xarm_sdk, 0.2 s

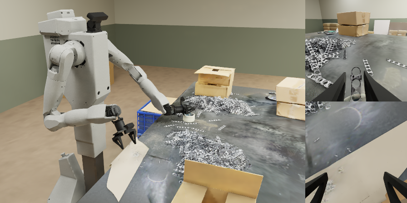R 460 -275 124, 56 -25 -79, -42 -91 -1, 89. L 647 495 95, 87 50 4, 50 -87 0, 28. Base. Camera 1110 -1500 893, -36 87 -34, 93 38 0
right.set_servo_cartesian([460.1, -275.5, 124.3, -179.5, -37.8, -24.9])
right.set_gripper_position(845)
left.set_servo_cartesian([646.8, 495.3, 94.7, 6.4, -87.9, -156.7])
left.set_gripper_position(266)
base.move(0.0, 0.0, 0.0)

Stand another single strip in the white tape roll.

right.set_servo_cartesian([460.1, -275.4, 124.1, -179.5, -37.7, -24.9])
right.set_gripper_position(844)
left.set_servo_cartesian([647.0, 495.6, 94.1, 9.0, -88.1, -159.1])
left.set_gripper_position(283)
